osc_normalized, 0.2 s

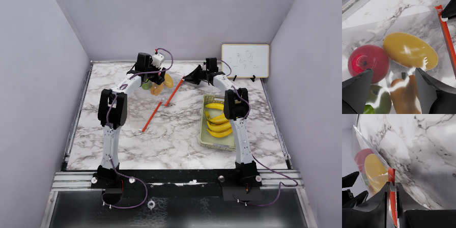R 599 -71 39, 49 70 -52, -28 -44 -85, 12. L 572 97 94, 64 -53 -56, -64 -77 0, 67. Camera -163 41 951, 49 -1 -87, -1 -100 1

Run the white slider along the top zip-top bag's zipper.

[0.029, -0.017, 0.005, 0.007, -0.001, -0.004, 0.85, 0.004, -0.001, -0.003, 0.000, 0.000, 0.000, -0.44]
